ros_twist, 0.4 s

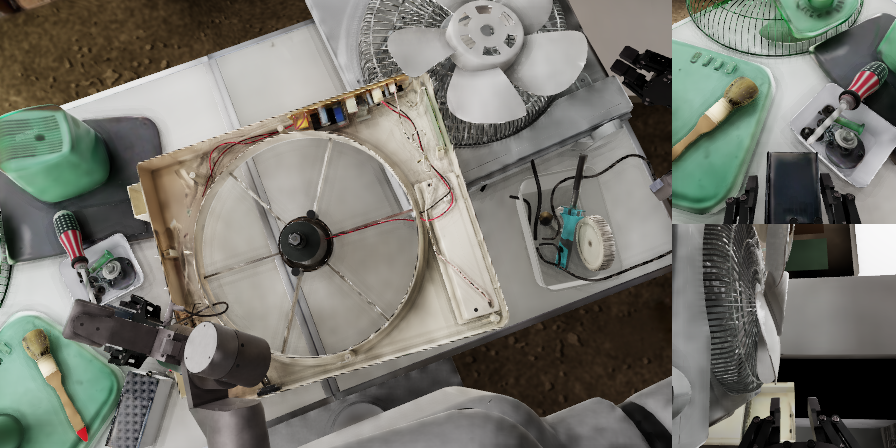R 391 -526 163, 85 53 -9, 10 1 100, 25. L 307 270 64, 43 59 -69, 80 -60 0, 58. Camera 151 -1 1017, 19 -7 -98, -36 -93 0

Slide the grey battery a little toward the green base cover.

right_twist: {linear: {x: 0.000, y: 0.000, z: 0.000}, angular: {x: 0.00, y: 0.00, z: 0.00}}
right_gripper: {position: 0.027}
left_twist: {linear: {x: -0.028, y: 0.009, z: 0.094}, angular: {x: 0.01, y: -0.01, z: -0.27}}
left_gripper: {position: 0.058}
